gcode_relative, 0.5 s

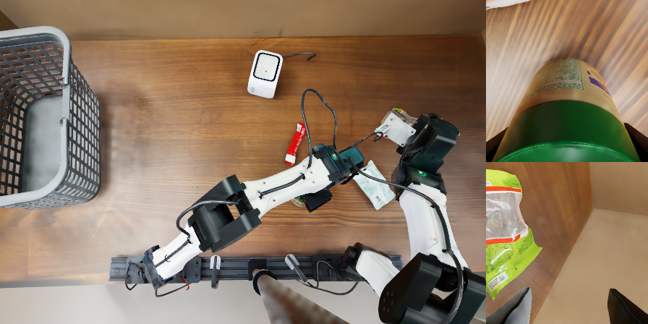R 342 -433 183, 70 -53 -47, 43 -21 88, 56. L 197 -134 57, -1 2 -100, -88 -47 0, 67. Camera 26 33 893, 30 0 -95, -1 -100 0

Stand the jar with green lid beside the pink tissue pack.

T1 G91 G1 X0.0 Y0.0 Z0.0 A0.0 B0.0 C0.0 S55.7
T2 G91 G1 X-0.7 Y-0.7 Z2.0 A-0.5 B-0.2 C0.0 S89.6
